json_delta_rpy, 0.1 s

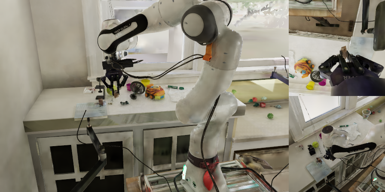R 365 302 104, 1 -3 -100, -4 100 -3, 22. Camera -773 439 523, 91 -23 -36, -24 -97 0

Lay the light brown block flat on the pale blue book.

{"arm": {"position": {"x": 0.9, "y": 10.7, "z": -5.2}, "rotation": {"roll": -0.1, "pitch": -0.1, "yaw": -1.2}, "grip": 0.00}}
